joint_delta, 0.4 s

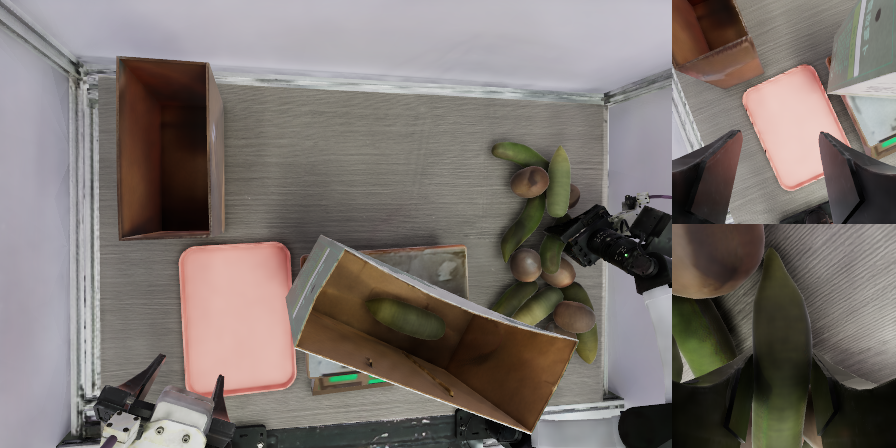R joints -21 119 88 -41 -4 24, 418 -434 35, 33 -3 -94, -66 -72 -21, 42. L joints 7 78 114 -79 23 20, 284 290 381, 71 -29 -64, -38 -93 0, 65. Camera 455 204 852, -1 -17 -99, 0 -99 17

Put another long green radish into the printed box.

R495484546436500496458 L500500500500500500501
